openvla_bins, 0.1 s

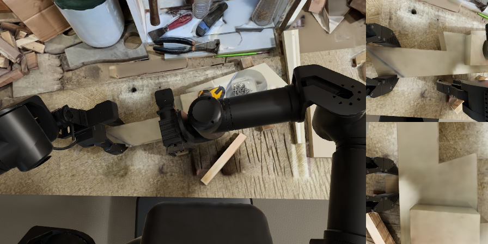R -5 91 831, 6 34 94, 97 -23 3, 40. L -190 44 804, 37 16 92, 23 94 -25, 62. Camera 854, -4 -25 -97

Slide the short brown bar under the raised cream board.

128 127 128 128 128 128 0 128 128 128 128 128 128 49
